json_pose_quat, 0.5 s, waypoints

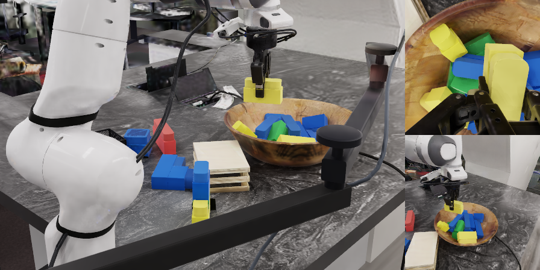R 654 11 163, 3 -2 -100, 96 27 2, 32. Camera -504 -577 558, 77 51 -37, 55 -83 -1
{"arm": {"position": [0.654, 0.011, 0.163], "rotation": [0.016, 0.603, 0.798, 0.003], "gripper": 0.032}}

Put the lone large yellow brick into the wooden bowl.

{"arm": {"position": [0.727, -0.126, 0.143], "rotation": [-0.001, 0.576, 0.818, 0.002], "gripper": 0.000}}
